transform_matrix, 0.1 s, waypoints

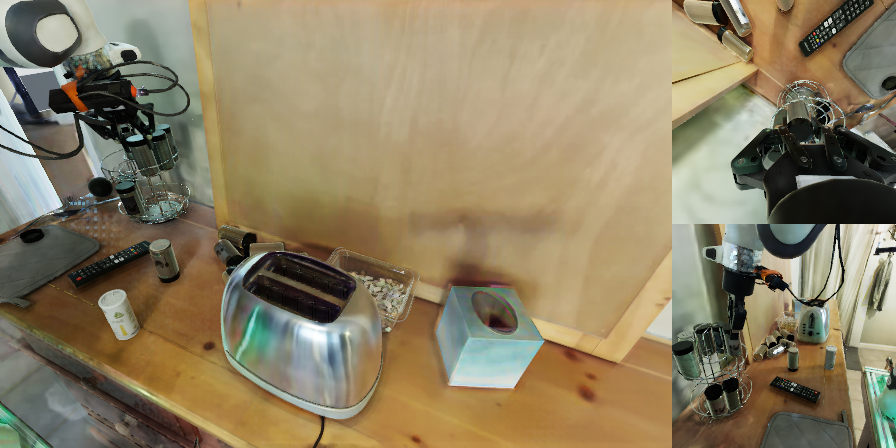R 530 170 227, 27 6 -96, -64 76 -13, 44. Camera 81 -555 536, 74 34 -57, 45 -89 5
matrix: -0.720 -0.641 0.265 0.530 -0.651 0.757 0.061 0.170 -0.240 -0.129 -0.962 0.227; gripper: 0.044

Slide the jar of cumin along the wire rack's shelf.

matrix: -0.704 -0.649 0.288 0.527 -0.661 0.747 0.066 0.169 -0.258 -0.144 -0.955 0.224; gripper: 0.056
